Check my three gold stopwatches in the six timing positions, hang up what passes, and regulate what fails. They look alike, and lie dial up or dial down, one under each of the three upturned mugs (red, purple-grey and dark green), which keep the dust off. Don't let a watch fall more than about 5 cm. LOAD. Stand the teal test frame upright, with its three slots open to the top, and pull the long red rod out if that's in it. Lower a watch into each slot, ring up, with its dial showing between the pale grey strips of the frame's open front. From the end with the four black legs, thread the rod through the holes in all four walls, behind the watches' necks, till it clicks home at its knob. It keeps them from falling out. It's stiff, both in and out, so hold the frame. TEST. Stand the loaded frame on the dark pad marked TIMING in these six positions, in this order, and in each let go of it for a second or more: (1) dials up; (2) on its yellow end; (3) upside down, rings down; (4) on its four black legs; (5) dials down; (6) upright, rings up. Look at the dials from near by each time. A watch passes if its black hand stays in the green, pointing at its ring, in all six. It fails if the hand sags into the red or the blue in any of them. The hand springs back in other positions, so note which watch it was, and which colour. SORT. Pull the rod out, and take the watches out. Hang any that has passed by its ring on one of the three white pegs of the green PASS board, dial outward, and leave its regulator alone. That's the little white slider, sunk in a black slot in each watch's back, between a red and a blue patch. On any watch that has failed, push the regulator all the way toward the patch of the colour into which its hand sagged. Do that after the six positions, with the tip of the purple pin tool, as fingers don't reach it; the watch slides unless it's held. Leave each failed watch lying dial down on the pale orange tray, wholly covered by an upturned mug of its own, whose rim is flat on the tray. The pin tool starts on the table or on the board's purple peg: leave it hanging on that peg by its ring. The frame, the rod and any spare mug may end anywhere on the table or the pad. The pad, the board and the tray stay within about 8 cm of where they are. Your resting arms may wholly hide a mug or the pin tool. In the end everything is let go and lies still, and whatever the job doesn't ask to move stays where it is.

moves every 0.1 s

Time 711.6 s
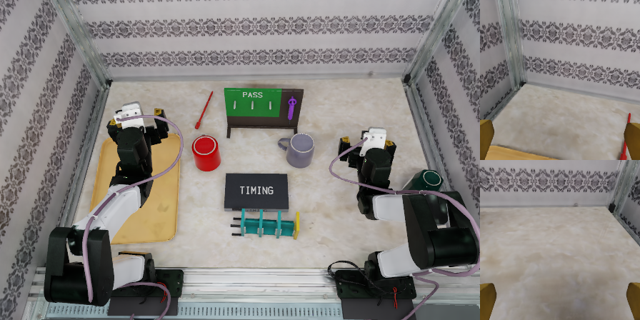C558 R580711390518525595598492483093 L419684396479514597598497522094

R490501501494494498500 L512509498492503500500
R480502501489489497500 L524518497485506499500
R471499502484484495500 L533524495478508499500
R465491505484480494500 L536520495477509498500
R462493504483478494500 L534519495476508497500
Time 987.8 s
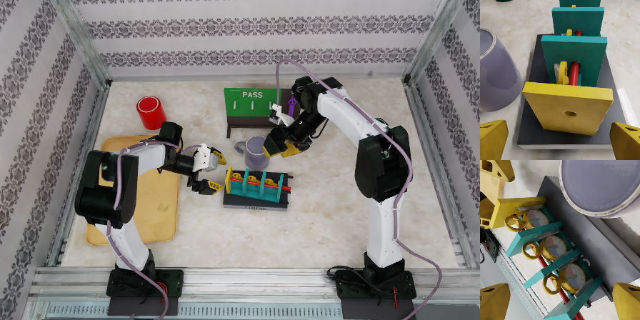C558 R514709376441577475565564541073 L477721368588548496491508401073

R494495499497501505500
R495495499497501505500
R496496499498501504500
R497497500499501503500
R498498500
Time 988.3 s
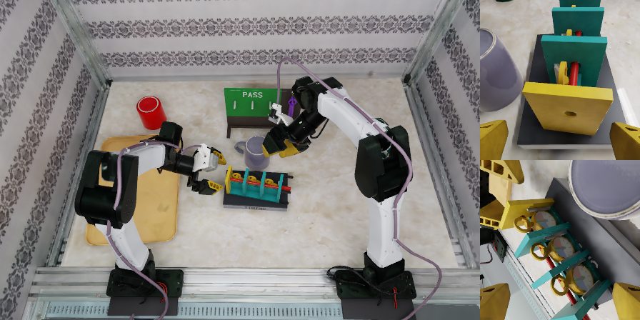C558 R512708376438574474563567539073 L477721368588548496491508401073

hold
hold
hold
hold
hold
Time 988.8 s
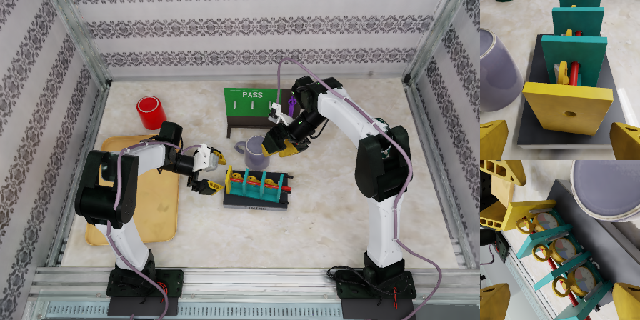C558 R512708376437573474562568539073 L477721368588548496491508401073

hold
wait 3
L503501499500501500500
L506502497499502500500
L509503496498503500500
L510505495498504500500
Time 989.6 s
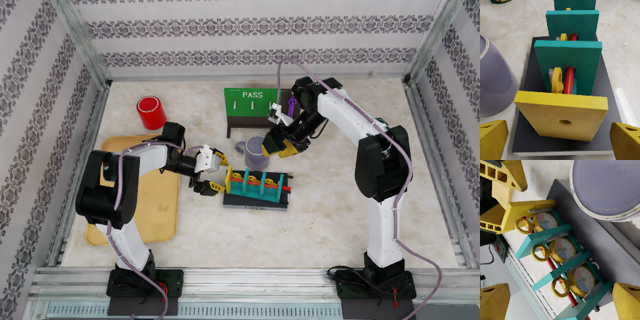C558 R512708376437573474562568539073 L478721367587548494489508401073

L513508496497504500500
L515510498496505501500
L514511500495504501500
L512512502495503501500
L510512503495502501500
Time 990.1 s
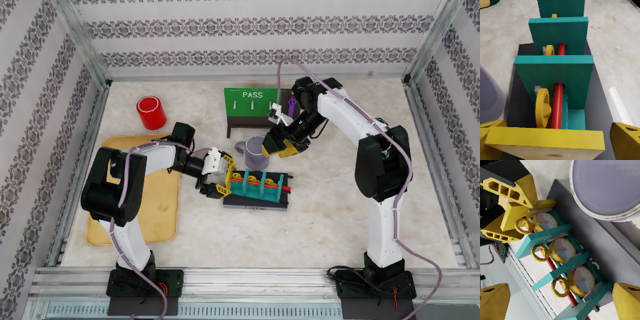C558 R512708376437573474562568539073 L484723364587548487482506402073

L509512503495502501500
L509511503495502501500
L508510503496501501500
L508510503496501501500
L508511503496501501500
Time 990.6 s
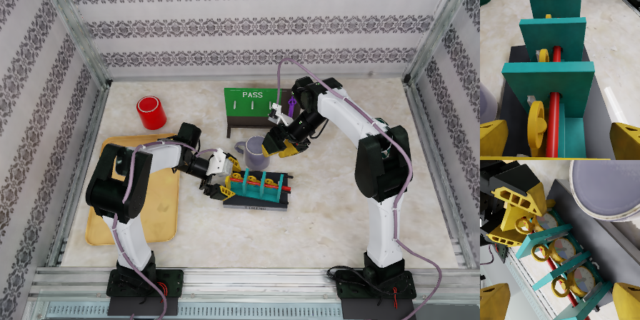C558 R512708376437573474562568539073 L487724363586548483479504402073

L506510504495501501500
L504509505496500501500
L502507505497499501500
L502507504497499501500
L502507503497499501500
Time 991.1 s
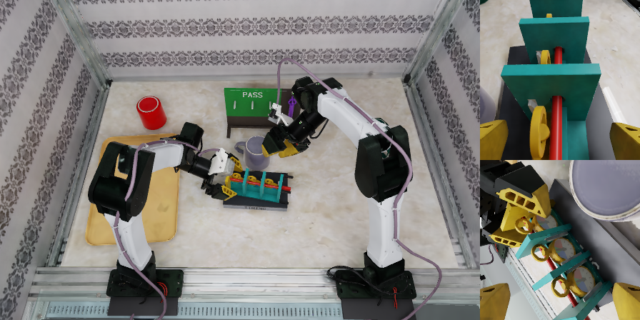C558 R512708376437573474563568539073 L488725364586549482478504403073

L501508503496499501500
L501507503497500501500
L501505503
L500501502
hold
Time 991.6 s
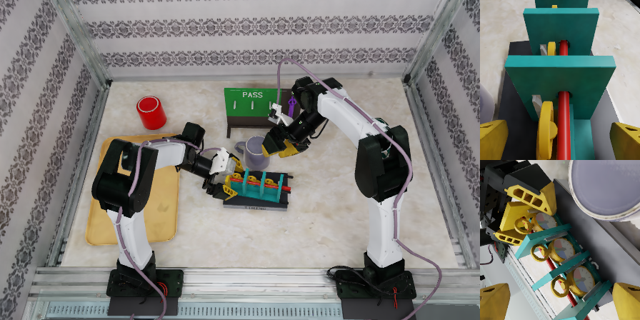C558 R512708376437573474563567539073 L488727365585549482478501402073

hold
hold
hold
L500501499500500500464
L499501499499500500464
L500501499500500500482
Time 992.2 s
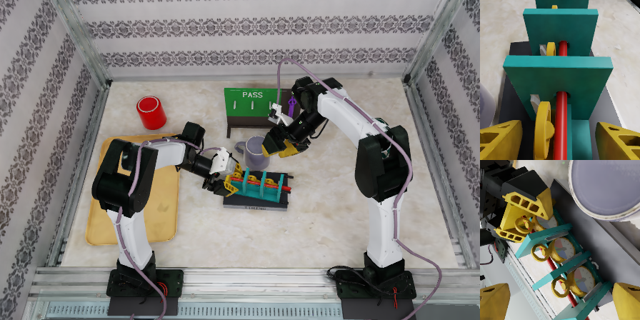C558 R512708376437573474563567539073 L488726365585549482478502402052

L500501499500500500486
L500501499500500500486
L499501499500500500486
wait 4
R507499495507498501460
R514498491515497502460
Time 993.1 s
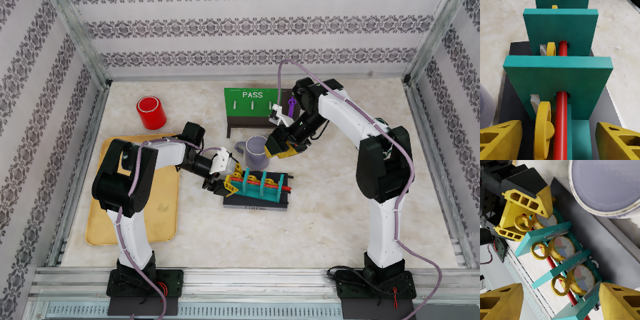C558 R513708374437574475563567540044 L488726365585549482478502402052

R519496489522495503477
R520493495529494504500
R518495501531493505500
R518499502531493504500
R517500503531492504500 L498488498500498499490
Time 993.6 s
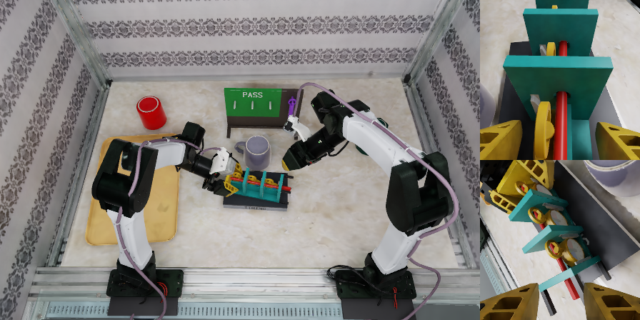C558 R522706365436576492558555559031 L488726365585549482478502402052

R517499503532492504500 L497475498500497497490
R517497503533492504500 L488473498497497493490
R517496503533492503500 L480471500494498489490
R517495503533492503500 L476471502492499485490
R517494503533492503500 L478469502491501481490
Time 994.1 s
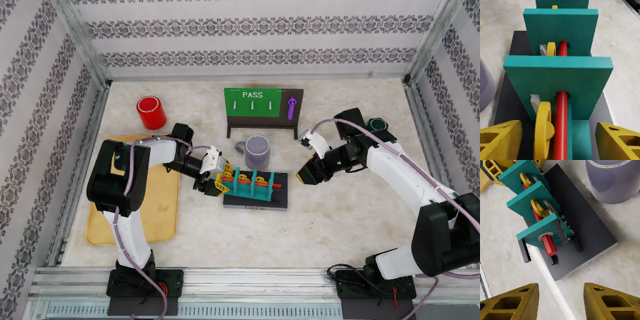C558 R531705359433573513552535578031 L480726365586547482482496402052

R517494502533492503500 L491470500494503482490
R517493502533492503500 L500471497496503484490
R499494502529489506500 L505471496498502487490
R480495502526487509500 L506471500498500488490
R468495502522485511500 L507473503499499489490
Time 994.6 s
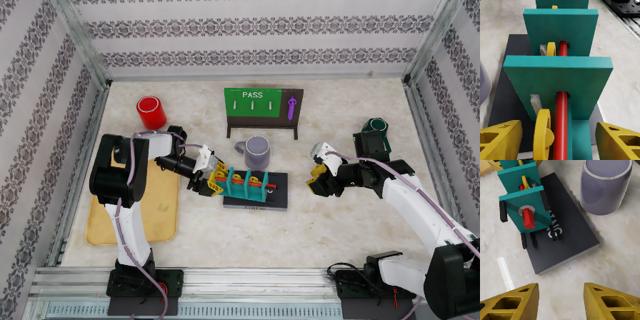C558 R535707355429564529546512588031 L478725364588542478479493403052

R465493502520486512500 L506474503499499489490
R470488505518489511500 L506477503499499490490
R474487508513491510500 L505481502499499491490
R476487509509492508500 L503486501499499494490
R479490508506493506500 L502491500499499496490
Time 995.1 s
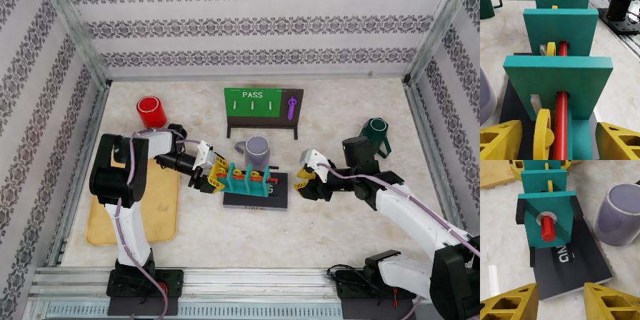C558 R526706355421555528535502594031 L479720364591534477479493403052

R480495507503494505500 L501494501
R482495507502494504500 L500496501
R482495508502495504500 L500498501
R482494508502494504500
R483491509503495504500
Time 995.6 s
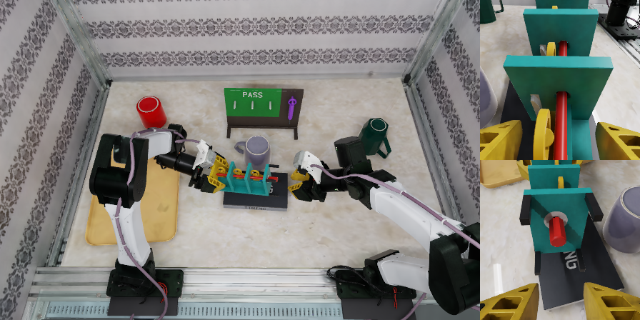C558 R523709354420555524531504595031 L479719364592532478479493403052

R486489510503496504500
R488487510504497505500
R489488510504497504500
R489489509503497504500
R490490509503497504500
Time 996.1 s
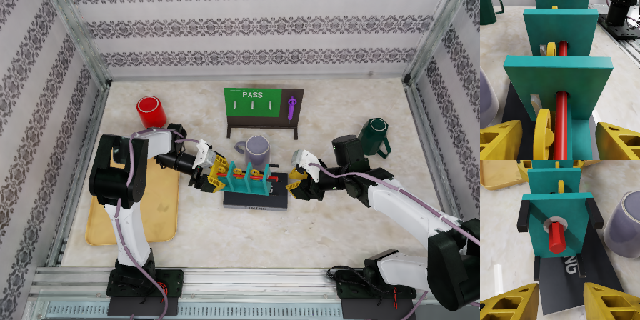C558 R521708355419554523530503595031 L479718364592532478479494402052

R491491507503497504500
R494494504502498503500
R497496502
R498498501
hold
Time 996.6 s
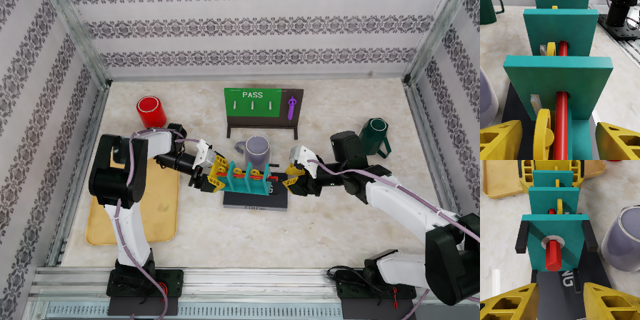C558 R519705357417550523527502596031 L479718364592532478479493402052

hold
R501502499
hold
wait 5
R498503499
R496505498498499499500
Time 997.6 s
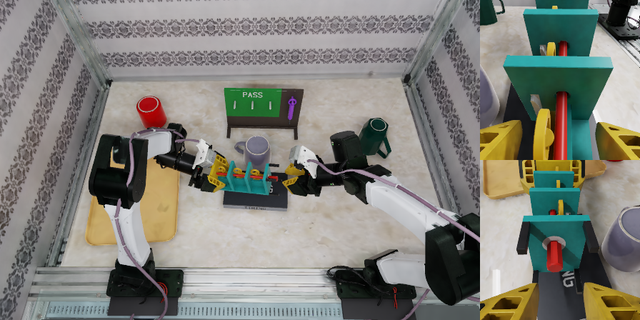C558 R519705357417550523527502596031 L479718365592533478479494402052

R493507498497498498500
R492508500497498498500
R491505502497498499500
R491502503498498499500
R491501504
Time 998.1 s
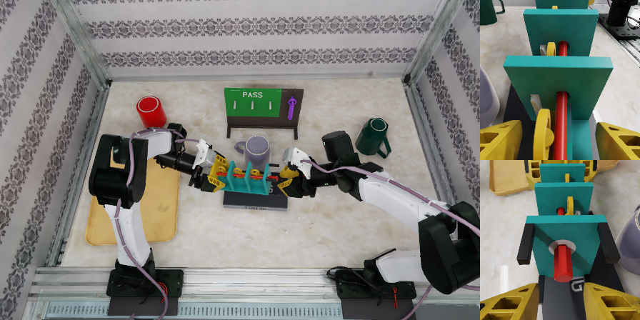C558 R516708356417553517523506597031 L479718365592533478479494402052

R490500503499498499500
R494500503
R494500504
R494501504499499499500
R495502503
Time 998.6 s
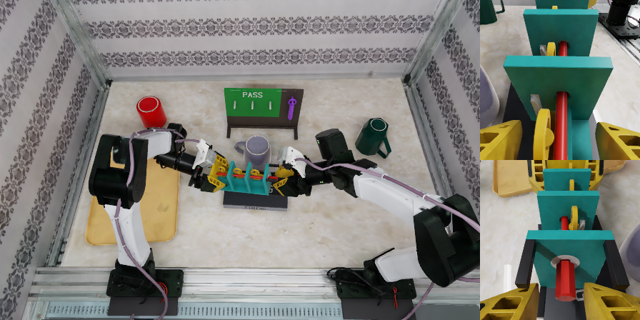C558 R513708356416553514521508598031 L479718365592533478479494402052

R497501503
hold
hold
hold
R500500501500501500469
R500500501500501500469
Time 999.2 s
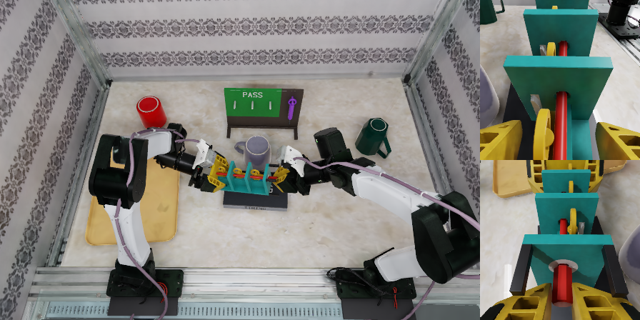C558 R512709357416553513521508598012 L479719365592533478479494402052

R500500501500501500488
R500500501501500500488
R501500501501500500488
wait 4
R504499500
R507499500
R510499499
R512498497
R514498495
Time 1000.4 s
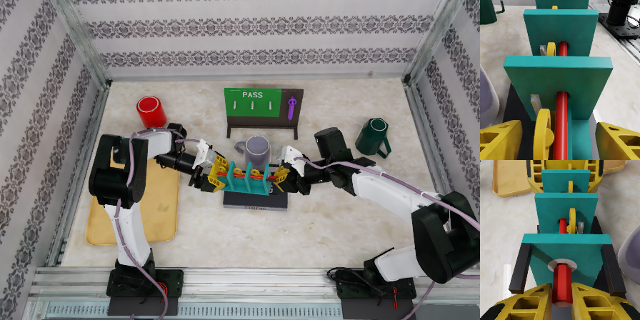C558 R513708357416553513520507598012 L479718365592533478479494402052

R517497494
R519497494
R520497493
R520498492
R519499492
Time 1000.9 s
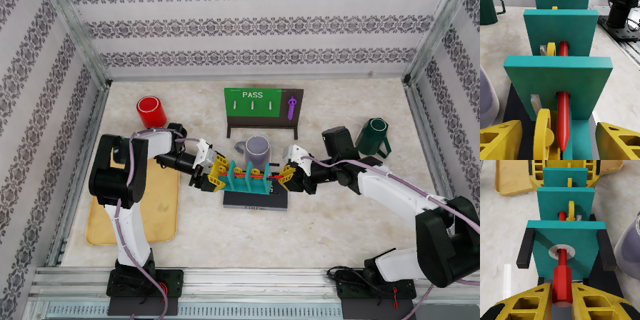C558 R516707357416552513520507598012 L480718365592532478479493402052

R520500492
R520500491 L499502499
R522500491 L498502500
R523500490 L497503500502500502490
R524501490498501498490 L495505501503500503490
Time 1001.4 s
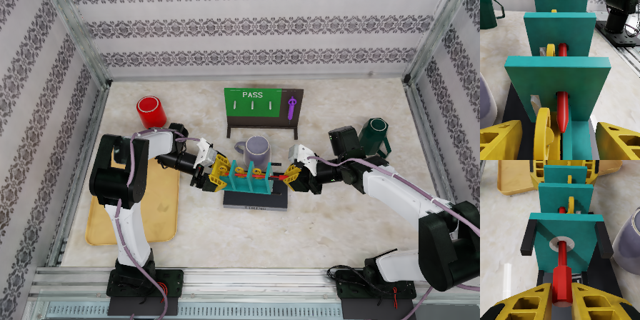C558 R519706356415552513519507598012 L481717364593530477479491403052

R523501490498501497490 L495505501503500503490
R529501489498501497490 L495506501503500503490
R537499487498501497490 L495507501503500503490
R546498485497501497490 L495507501503500504490
R546496484498501497490 L495507500502500504490
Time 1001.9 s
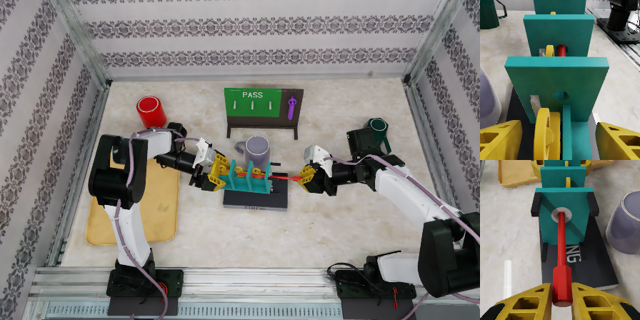C558 R530705355416552514521507598012 L480717365593531479480494402052

R543494483 L498505498
R542493482 L499504497
R539492483 L499503498
R534492484 L499503498
R526494485498497499490 L501501497
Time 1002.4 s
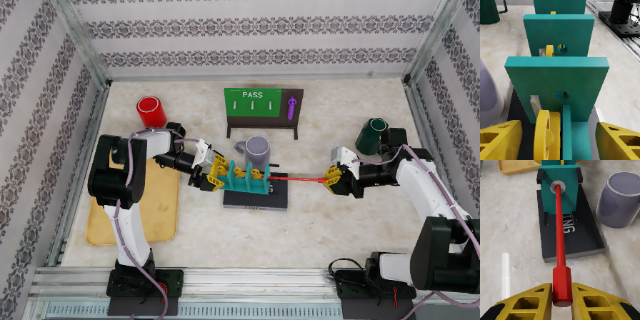C558 R545703352417554517523505597012 L479719365592534479480495402052

R516496486497497500490 L502499497
R513497486497497501490 L502498497
R511496486496498501490 L502497498
R510497486495499502490 L502496499
R507497484493498502490 L502496500
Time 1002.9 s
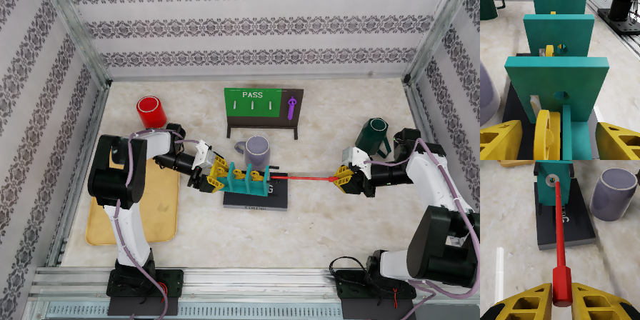C558 R552702352418555518521500598012 L478719365591535479480494402052

R506498483492498502490 L502496501
R506497483492498502490 L502496501
R506497482492499503490 L502496501
R504497482492499503490 L501496502
R501497483491499503490 L501496502
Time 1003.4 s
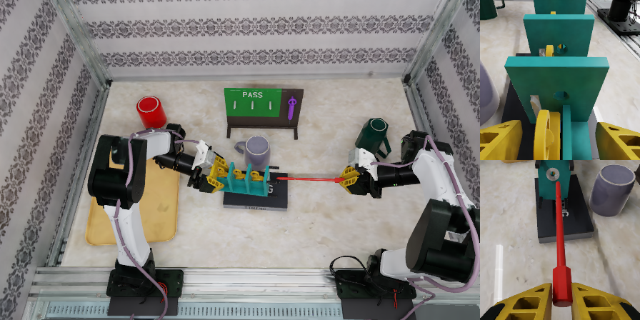C558 R555702352419555518521499598012 L478719364591535479480494402052

R498497484491499503490 L501496502
R497497485491499503490 L502497502
R497498486491500503490 L501497502
R497497486491500503490 L501498502
R498498487492500503490 L501499502
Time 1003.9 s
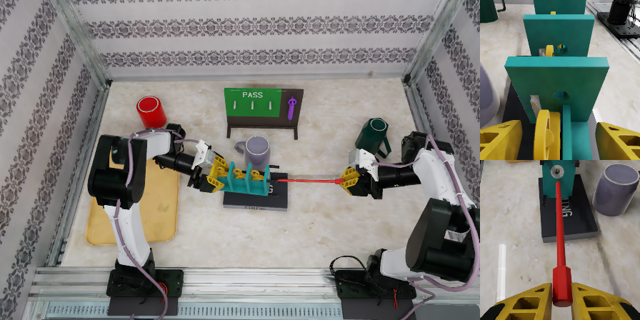C558 R555702350418555516520501598012 L479719364592533479480494402052

R498498489493500503490
R498498491494500502490
R498498494496500502490
R498498496
hold
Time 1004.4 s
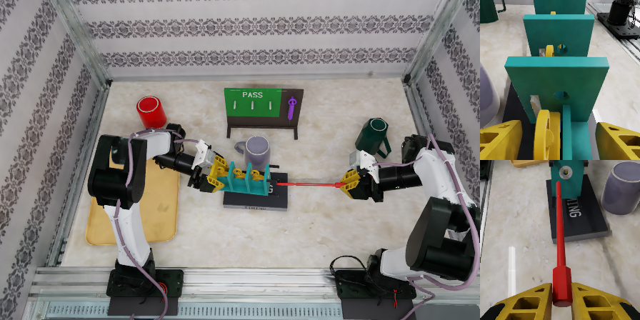C558 R555701348417554513520507598012 L479719365592533479480493402052

hold
hold
hold
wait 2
R515500499503505499490 L503499498502499500490
R530501498505509499490 L506498496502497501490
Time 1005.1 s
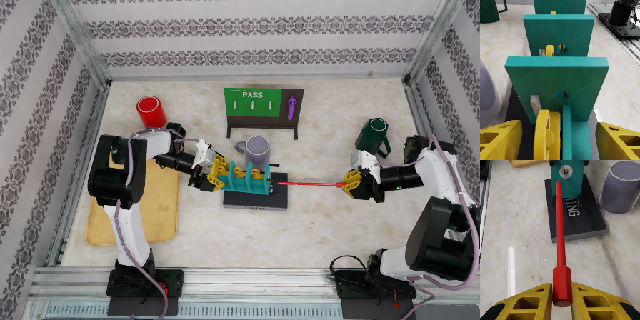C558 R557701348418554517523506597012 L479718365592533480481494402052

R530501497505509498490 L507498495502497501490
R525512500504508498490 L507500493502496502490
R521522505503508498490 L507504495502496502490
R524532510502510499490 L506507494502495503490
R520528511503508498490 L504507497502496503490
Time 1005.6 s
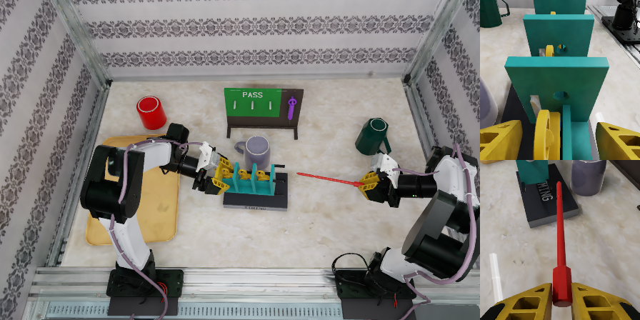C558 R568704349421554530537503593012 L482717362593533483484495401052

R521530515504508497490 L505506499503496504490
R523530518505510497490 L506508500504495504490
R528535521504513498490 L507509497505494505490
R530537523504515499490 L509510496505493506490
R531536525505516499490 L510509499507491506490
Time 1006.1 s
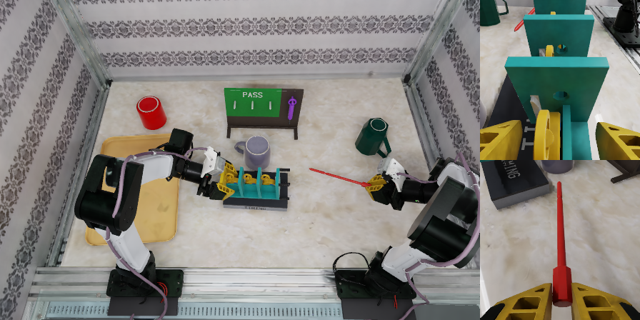C558 R578717355428554542551500586012 L486717358593534486487493401052

R527530523506514499490 L509508503508491506490
R526529524506513499490 L510511504508490506490
R524528523506512499490 L510513507509490506490
R522527520505511499490 L509514507509490506490
R516526516504507500490 L505516510509492506490
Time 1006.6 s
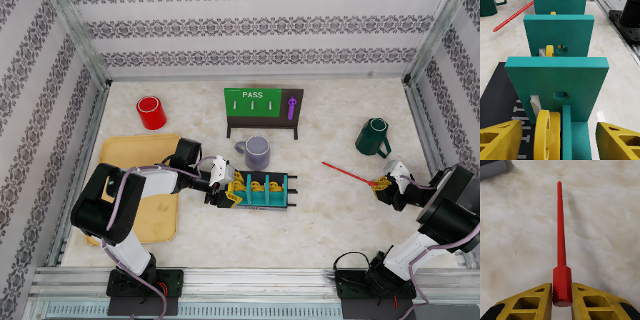C558 R586728361435554554562498578012 L491721354592539490492493401052

R511522512503503500490 L502516514509493505490
R507519509503501501490 L499516515509495505490
R505516507503500501490 L498518513508495505490
R505512507504499500490 L498520511506496505490
R505512506503498498490 L498520511506496505490
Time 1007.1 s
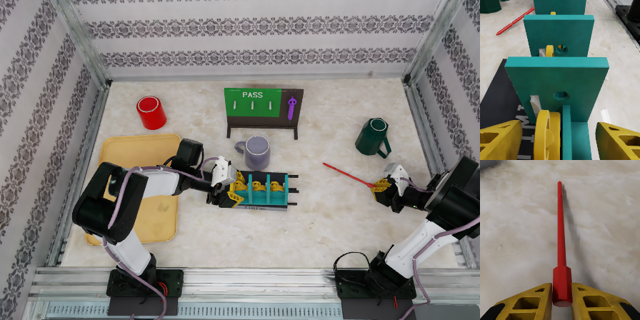C558 R587734362433551554563502577012 L491722355591540492494494400052

R505513506503498497490 L498520510507497505490
R505512505503498496490 L498517510507497504490
R505514504502498496490 L498515510508497504490
R506515504501497495490 L499514511508497504490
R506514503501498495490 L499513511509497503490
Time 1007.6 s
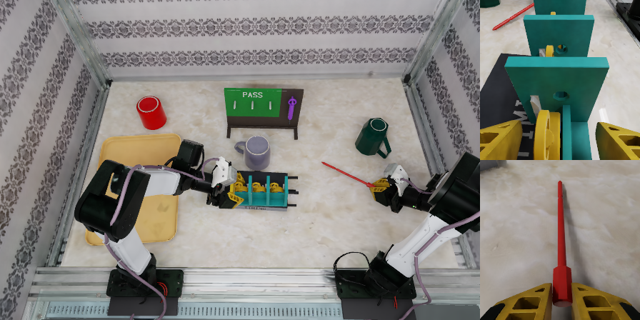C558 R587735363431548554562502578012 L491724355591541492494493400052

R506513502500498494490 L499513510509497503490
R505512501500499494490 L498513510508497503490
R505511501500499494490 L498511508507498503490
R505511501499499494490 L498508506505498503490
R505511501500499494490 L499504504504499502490
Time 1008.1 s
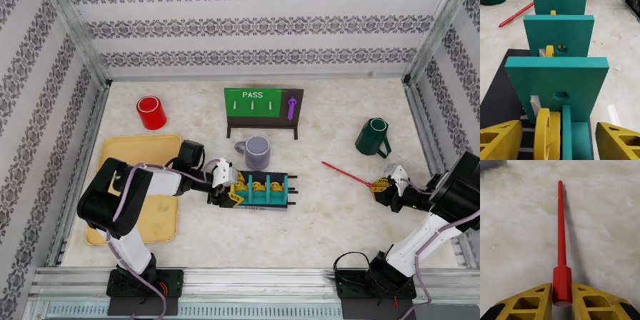C558 R587736364430548554562502579012 L491726358590543496496499400052

R505511501500499494490 L499504502
R505510500499499494490 L499503500
R504508500499499495490 L499503499
R504507500499500495490 L499503499
R503505499499500497490 L499503499
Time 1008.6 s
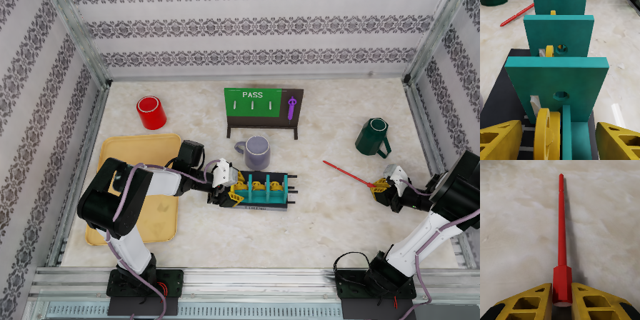C558 R589738364432550554561498579012 L491726358590543497496501400052

R501503498 L499502499
R499502497 L499502499
R499502497 L499502499
R499502497 L499502499
R499502497 L499502499
R498501497 L499502499
R498501498 L499502499
R498501498 L499502499
R498501498 L499502499
R498501498 L499502499
R498501498 L499502499
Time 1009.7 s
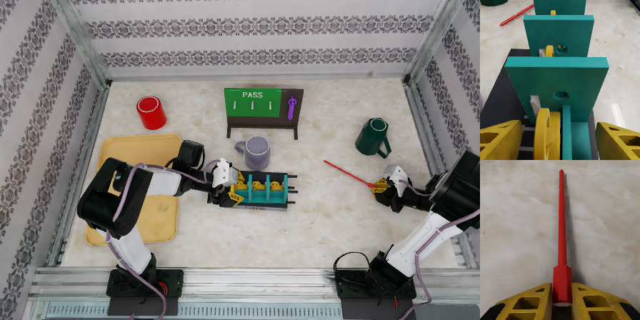C558 R589738364433551554561497579012 L491726358590543497496501400052

R498500498498500501517 L499502499499499501523
R498499499499500501517 L499502499499499501523
R498497500500500502513 L500501499499500500517
R497495500501501503500 L501498501
R497496500501500503500 L501498501
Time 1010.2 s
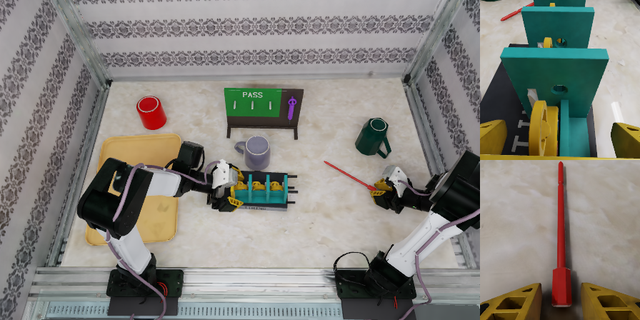C558 R590739364434553553561497579027 L490727358589545497497500400075

R497496500 L501498501
R496481501502504501500 L494494501501498499500
R495466502503507500500 L487490502502496498500
R496462504505508499500 L486490501503496498500
R493459516508509500500 L476482501505493498500
R484464522507509502500 L468475501506491499500
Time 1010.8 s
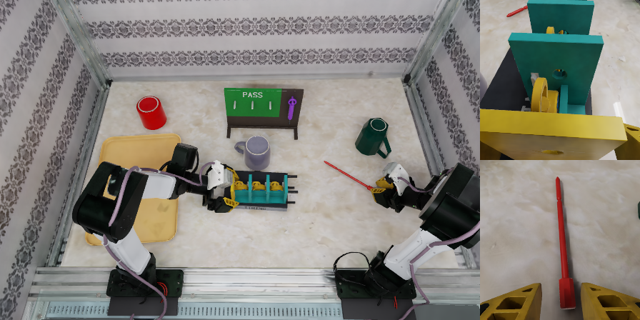C558 R587732362440556557567497574027 L485726358589545502502501400075

R484471521507508503500 L470476500506492499500
R485469528509510503500 L475476496503493504500
R486468532510512503500 L479479490499494509500
R479467536511512502506 L479477486497493515500
R478466540512514502506 L478474488497491518500
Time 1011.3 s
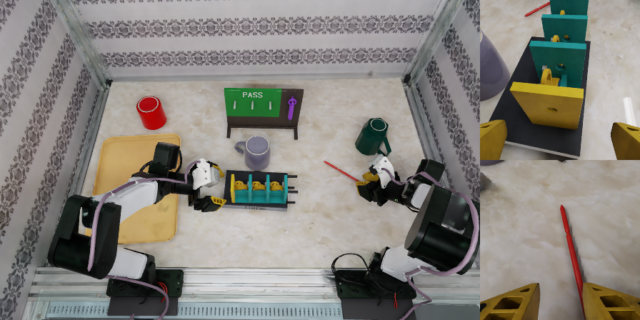C558 R576728367444555562575501566031 L477717356585551512511506401075

R478466544514516502500 L479473492497490521460
R476465546514518503500 L479477492495490523460
R486465541515515502500 L483486493494492519469
R485460543517516502500 L487489497494491520488
R482459545518517502500 L490488502494490523494
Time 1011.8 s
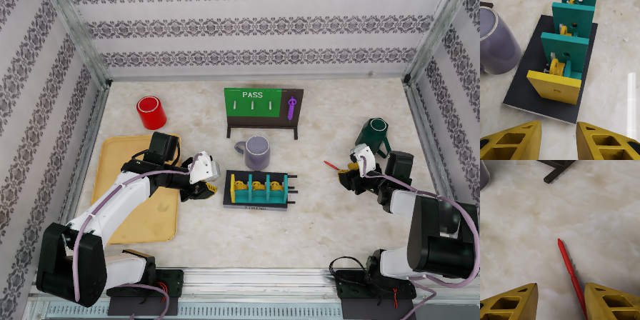C558 R566727376455555571585501553032 L472709355569570517517506402024

R484462537517513502500 L493487504497491518500
R481462538516514503500 L495487514496489519500
R481464540515516504500 L496495518494486522500
R472464544516517504500 L501493525494486525500
R468457549518518505500 L502490529496485525500
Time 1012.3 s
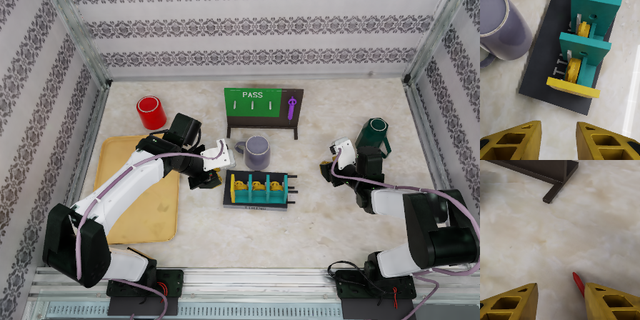C558 R556727382465555576590499543032 L474706359551584517521507403024

R480451546520516506500 L496492522497486519500
R480447548520517507500 L491496511498488513500
R476449547520517507500 L488498502498491507500
R474453543518514507500 L491496500499493504500
R470455542518514508500 L495494502500495502500
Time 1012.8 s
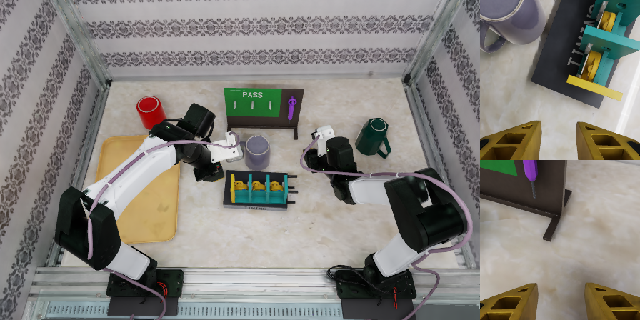C558 R545724392479551583596495527032 L474705364536592518528508404024

R473456542518516508500 L496493503501495501500
R470457541518515508500 L498493503501496500500
R471460538517514509500 L499494503
R477463534516513509500 L500496502
R480467531515511509500 L500497501
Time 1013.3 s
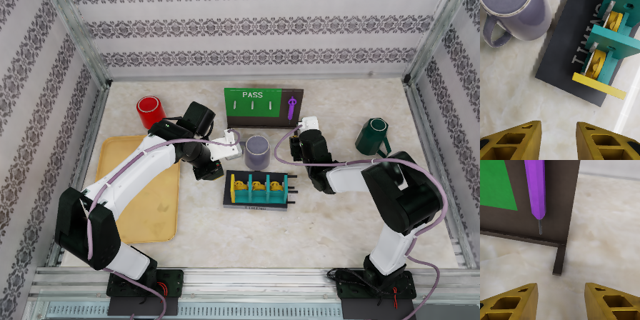C558 R536722402494546589599493510032 L473704365534592519532508406024

R482469526514509509500 L500498500
R482469524514507509500
R482468522514506509500
R482468521514504509500
R482468521513504509500
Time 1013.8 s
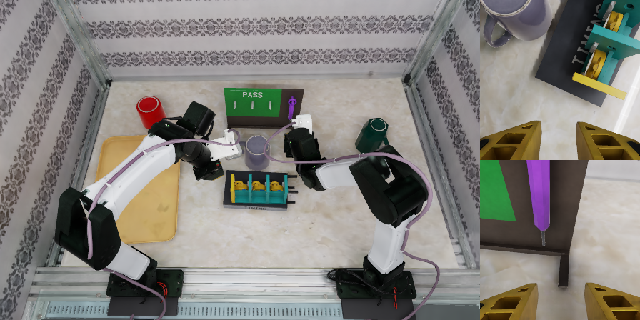C558 R534723405501544590600493502032 L473704365534592520532508406024

R481468521513503509500
R481468521513503509500
R483470517512502508500
R486471515511501508500
R487471514511500508500
